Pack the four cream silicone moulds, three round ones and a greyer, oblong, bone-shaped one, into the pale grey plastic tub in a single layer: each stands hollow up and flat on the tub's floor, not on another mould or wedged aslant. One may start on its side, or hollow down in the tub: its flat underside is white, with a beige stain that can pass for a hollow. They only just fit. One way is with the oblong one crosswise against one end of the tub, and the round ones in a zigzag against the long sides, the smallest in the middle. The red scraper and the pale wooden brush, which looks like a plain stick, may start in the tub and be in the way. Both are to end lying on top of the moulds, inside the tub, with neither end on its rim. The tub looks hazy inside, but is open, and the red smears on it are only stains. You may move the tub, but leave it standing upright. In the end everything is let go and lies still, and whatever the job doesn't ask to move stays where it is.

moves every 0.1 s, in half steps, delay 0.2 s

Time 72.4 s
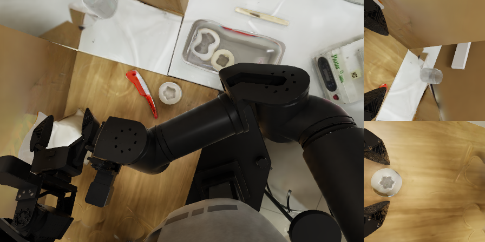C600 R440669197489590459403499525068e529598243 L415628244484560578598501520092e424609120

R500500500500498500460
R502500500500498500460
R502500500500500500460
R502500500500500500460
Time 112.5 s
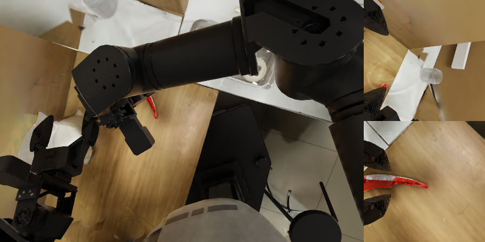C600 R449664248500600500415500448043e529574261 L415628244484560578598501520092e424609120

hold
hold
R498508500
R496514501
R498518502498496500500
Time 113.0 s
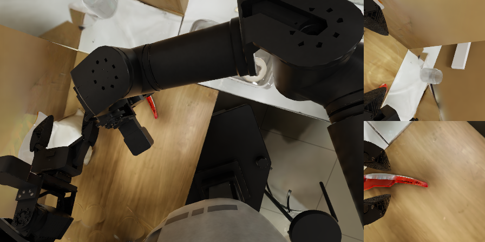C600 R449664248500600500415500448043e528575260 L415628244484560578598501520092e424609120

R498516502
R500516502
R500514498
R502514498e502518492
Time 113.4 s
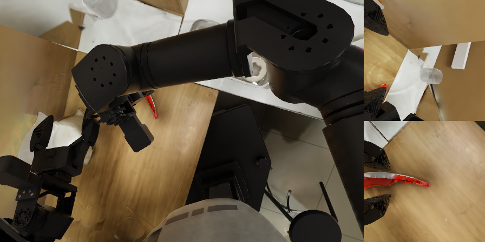C600 R448667249500600500415500447043e527575259 L415628244484560578598501520092e424609120

R500512500e502518492
R499512496
R498508498
R500508498
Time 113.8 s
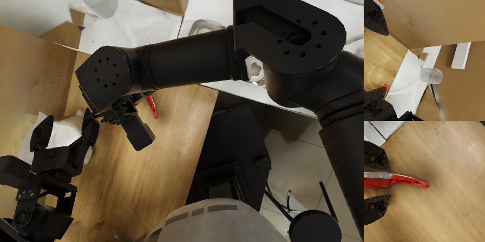C600 R448670249500600500415500447043e526578258 L415628244484560578598501520092e424609120

R500510500
R500512498
R502510498
R502510498
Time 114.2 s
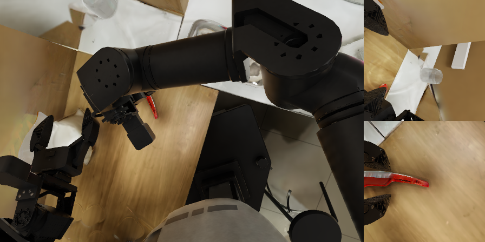C600 R448672249500600500415500447043e526578257 L415628244484560578598501520092e424609120

R500510500
R500510498
R500510498e504516493
R502508498e504516493
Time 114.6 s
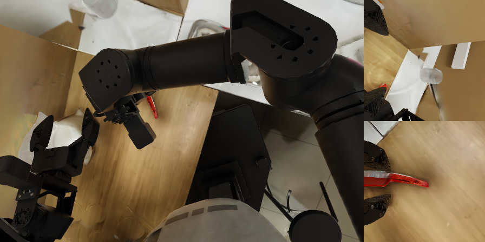C600 R448673249500600500415500447043e526579257 L415628244484560578598501520092e424609120

R501504496500500500460
R500500500500500500460
R500500500500500500467
R500500500500500500476
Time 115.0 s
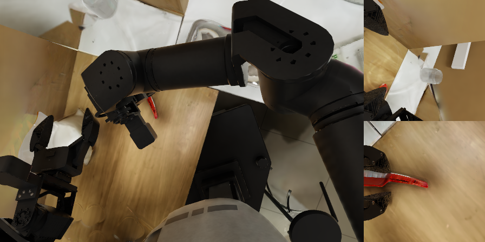C600 R448675249500600500416500446029e526581256 L415628244484560578598501520092e424609120

R500500498500500500476
R500500498500500500476
hold
hold
hold
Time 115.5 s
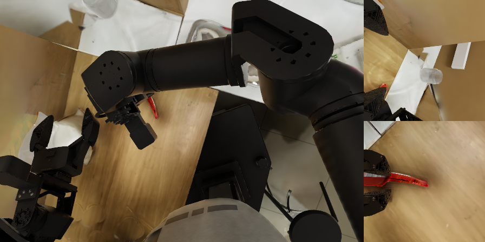C600 R448675249500600500416500446025e526581256 L415628244484560578598501520092e424609120

hold
R500482500
R500464500
R520436510500492502490
R545418521500486502490
R563418533502484502490
R565422530502482502490
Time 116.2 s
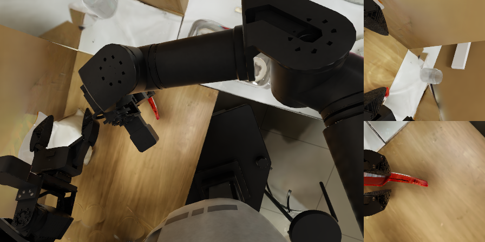C600 R452666249501600499418500443025e530578259 L415628244484560578598501520092e424609120

R551452523502486500490
R529478516502490500490
R525490509500492500490
R526490511500494500490
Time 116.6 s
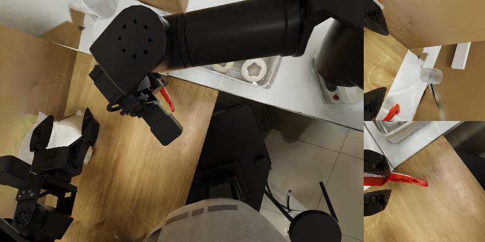C600 R463654254500600500424500435025e542572265 L415628244484560578598501520092e424609120

R524490511500492500490
R525492509500492502490
R524492511500494502490
R518494510500494500490
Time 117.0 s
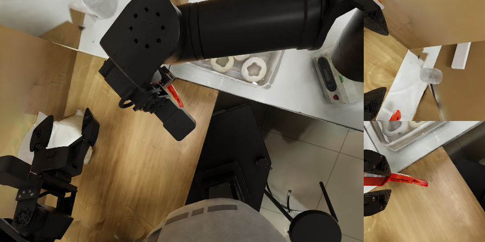C600 R469652256500600500428500431025e547570266 L415628244484560578598501520092e424609120

R516494509500494500490
R523496509500494500490
R526498511500494500490
R526500511500492500490
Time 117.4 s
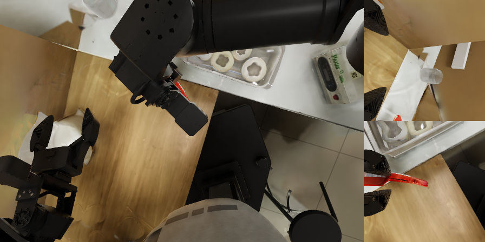C600 R473652258500600500431500428025e550569267 L415628244484560578598501520092e424609120

R526500511500492500490
R526498511502492500490e523504499
R526498511502492500490e523504499
R519500506
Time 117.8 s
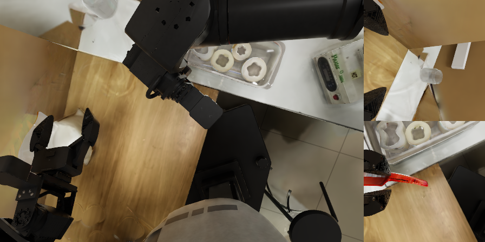C600 R479651260500600500435500424025e555568267 L415628244484560578598501520092e424609120

R519500508500496500490
R523500507498492500490
R526500511500492500490
R525498515502494500490
